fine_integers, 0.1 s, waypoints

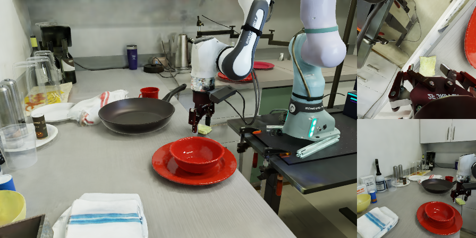R 420 -38 14, 0 0 -100, 79 62 -1, 84. Camera 751 869 465, -24 -89 -39, -97 26 0
41970,-3788,1362,-13773,-28233,88,8380

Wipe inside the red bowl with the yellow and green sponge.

41762,-3694,1318,-13759,-28229,93,8380
